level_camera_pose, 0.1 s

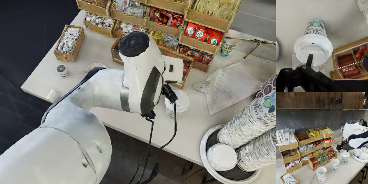R 88 669 367, 29 94 19, -56 1 83, 87. Camera 848, 0 88 47, 100 0 0
R522667342529594519444501583087

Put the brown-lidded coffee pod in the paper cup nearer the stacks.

R511668348525595516443501582088
